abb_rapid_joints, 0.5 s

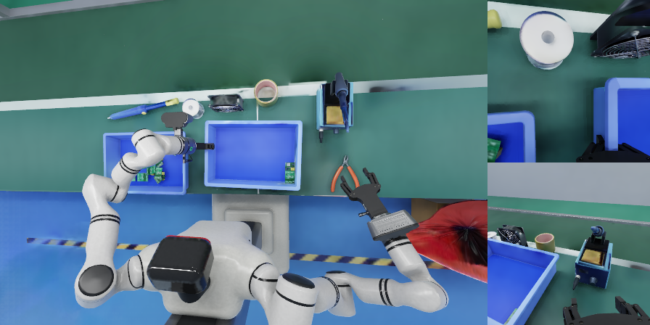R joints -18 102 -20 -99 -93 -109 119, 230 -427 181, 75 29 -60, 36 -93 0, 62. L joints -53 -102 109 83 120 94 -229, 337 67 56, 3 -24 -97, -4 -97 24, 6. Camera 294 -203 933, -2 16 -99, -1 -99 -16
T_ROB_R: MoveAbsJ [-18.3,101.7,-20.5,-98.8,-93.3,-109.3,119.2], vmax, fine, tool0;
T_ROB_R: g_MoveTo 62.0;
T_ROB_L: MoveAbsJ [-52.5,-101.5,109.3,82.9,120.5,93.7,-229.0], vmax, fine, tool0;
T_ROB_L: g_MoveTo 6.0;

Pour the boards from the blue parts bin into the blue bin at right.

T_ROB_L: MoveAbsJ [-51.4,-102.6,110.2,82.0,122.0,91.9,-227.8], vmax, fine, tool0;
T_ROB_L: g_MoveTo 0.0;
